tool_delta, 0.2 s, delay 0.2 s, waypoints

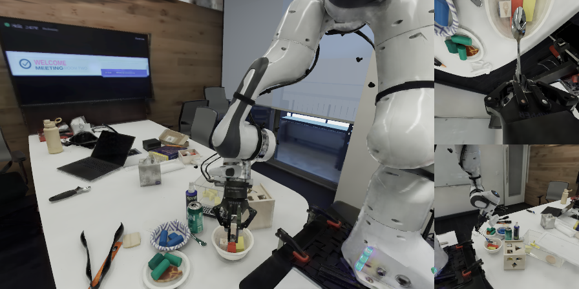R 57 463 491, -6 87 -49, 99 0 -11, 18. Camera 640, 1 33 94, 100 -2 0

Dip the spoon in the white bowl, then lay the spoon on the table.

R513500518500502499482
